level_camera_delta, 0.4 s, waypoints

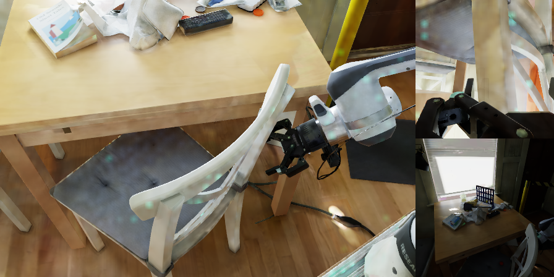R 140 779 568, -86 49 -14, 21 10 -97, 88. Camera 651, 0 77 63, 100 0 0

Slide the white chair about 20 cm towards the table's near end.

R458518506506498507500
